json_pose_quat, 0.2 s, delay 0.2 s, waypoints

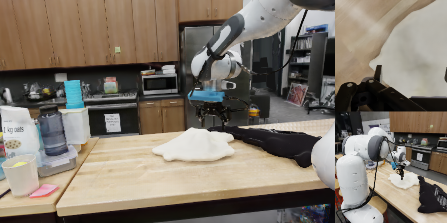R 551 48 128, 0 0 -100, 79 61 0, 89. Camera -229 449 431, 94 -25 -24, -27 -96 -6
{"arm": {"position": [0.551, 0.048, 0.128], "rotation": [0.000, -0.439, -0.898, 0.002], "gripper": 0.089}}

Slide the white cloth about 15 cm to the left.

{"arm": {"position": [0.554, 0.049, 0.128], "rotation": [-0.001, -0.441, -0.897, 0.000]}}
